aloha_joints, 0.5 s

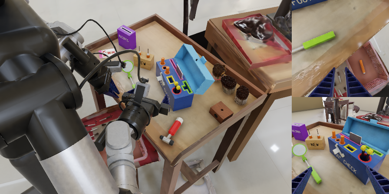R joints -6 -50 54 -116 68 27 11, 366 -87 129, 83 50 -23, 52 -86 0, 103. L joints -29 49 -64 -122 17 55 48, 293 44 44, 40 -43 -81, -67 -74 7, 21. Camera -23 -537 853, 39 48 -79, 78 -63 0
[-0.509, 0.856, -1.117, -2.135, 0.302, 0.954, 0.839, 0.21, -0.110, -0.878, 0.950, -2.018, 1.185, 0.467, 0.184, 1.00]

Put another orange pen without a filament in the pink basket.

[-0.739, 0.863, -0.990, -1.931, 0.523, 0.866, 0.915, 0.21, -0.110, -0.878, 0.950, -2.018, 1.185, 0.467, 0.184, 1.00]
